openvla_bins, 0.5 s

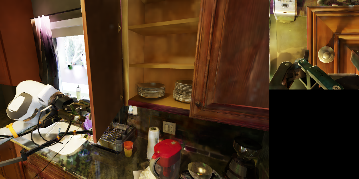R -190 111 556, 92 36 -14, 23 -22 95, 72. Camera 835, 0 -97 -23

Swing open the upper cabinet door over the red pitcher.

81 93 130 128 129 127 254
